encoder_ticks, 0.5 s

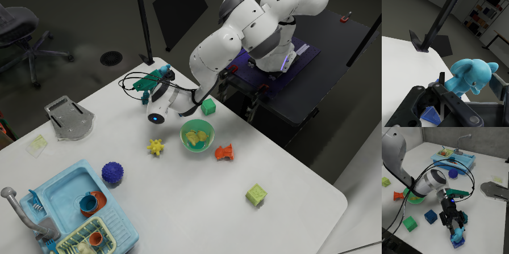R joints 14 71 -34 -93 -29 106 -70, 390 -349 106, -70 -68 -21, -67 51 54, 69. Camera 948 384 989, -40 -39 -83, -70 71 0
2203,2859,1664,986,1721,3251,1256,69

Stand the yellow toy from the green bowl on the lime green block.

2206,2851,1668,990,1729,3244,1252,87
